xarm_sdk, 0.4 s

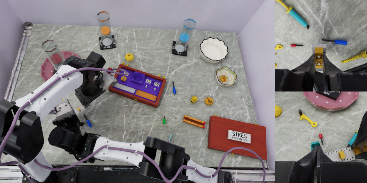R 247 256 85, 85 44 -29, 46 -89 1, 0. L 287 190 82, 0 0 -100, -74 -67 0, 13. Camera 11 12 851, 40 -4 -92, 1 -100 5
right.set_servo_cartesian([246.8, 256.3, 84.5, 178.1, -73.0, 29.2])
right.set_gripper_position(0)
left.set_servo_cartesian([286.6, 189.8, 82.1, -179.8, 0.0, -47.8])
left.set_gripper_position(122)

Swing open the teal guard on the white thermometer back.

right.set_servo_cartesian([231.5, 243.7, 98.9, 178.3, -71.8, 30.0])
left.set_servo_cartesian([286.7, 188.8, 81.0, -180.2, 0.1, -47.8])
left.set_gripper_position(0)
